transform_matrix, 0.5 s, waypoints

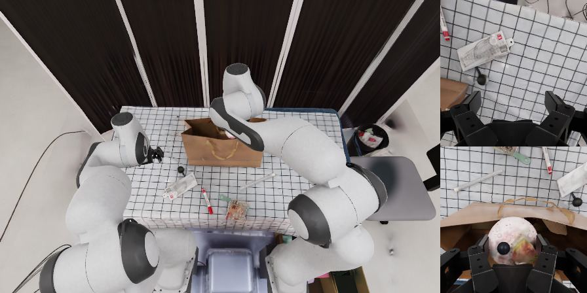R 484 8 344, -1 1 -100, -8 100 1, 57. L 356 375 244, 1 0 -100, -25 97 0, 85. Camera -95 27 1182, 50 3 -86, 4 -100 -1
right matrix: -0.997 -0.080 -0.007 0.484 -0.080 0.997 0.011 0.008 0.006 0.012 -1.000 0.344; gripper: 0.057
left matrix: -0.968 -0.249 0.006 0.356 -0.249 0.968 0.002 0.375 -0.006 0.000 -1.000 0.244; gripper: 0.085

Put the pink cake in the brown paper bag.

right matrix: -0.999 -0.032 -0.002 0.513 -0.032 0.999 0.000 0.020 0.002 0.000 -1.000 0.352; gripper: 0.018
left matrix: -0.968 -0.250 0.007 0.356 -0.250 0.968 0.001 0.375 -0.007 -0.001 -1.000 0.244
